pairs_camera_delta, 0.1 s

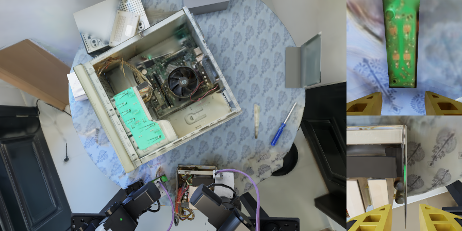R 143 254 733, 5 1 100, 100 2 -5, 22. L -104 268 844, 15 -5 99, 46 89 -3, 38. Camera 857, -5 -1 -100

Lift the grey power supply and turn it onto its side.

R: position x=-3 y=+0 z=+25 rotation rx=+0.7 ry=-0.9 rz=-0.1 grip=-1 | L: position x=-7 y=+5 z=-27 rotation rx=-1.1 ry=+1.5 rz=-3.8 grip=+12
